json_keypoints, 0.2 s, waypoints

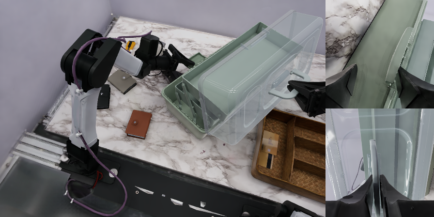R 318 -231 264, 84 43 -33, -21 -30 -93, 8. L 460 88 71, 59 -71 -39, 34 -23 91, 60. Camera -119 0 714, 49 16 -85, 30 -95 -1
{"right": {"points": [217.6, -282.6, 303.4, 321.3, -226.6, 277.1, 315.4, -235.2, 250.6]}, "left": {"points": [389.8, 173.1, 117.7, 473.6, 79.0, 107.1, 446.6, 97.1, 34.1]}}

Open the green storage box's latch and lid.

{"right": {"points": [199.2, -310.1, 281.7, 302.7, -254.4, 255.3, 298.9, -259.8, 236.4]}, "left": {"points": [392.2, 176.7, 115.0, 479.7, 86.5, 100.8, 450.1, 104.6, 28.7]}}
